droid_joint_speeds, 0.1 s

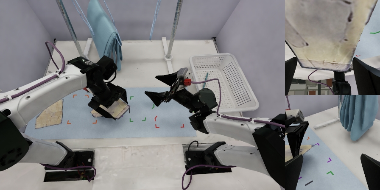R joints 28 80 18 72 -29 9, 279 -55 204, 53 84 14, 85 -52 -8, 90. L joints -32 92 69 -66 13 -87, 201 95 126, -10 -21 -97, 82 -57 3, 84. Camera -10 7 692, 44 -3 -90, -1 -100 3

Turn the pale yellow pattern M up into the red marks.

[0.18, 0.01, -0.09, 0.20, -0.02, 0.04, 0.00, 0.37, 0.06, 0.08, -0.16, 0.66, 0.12, 0.52]
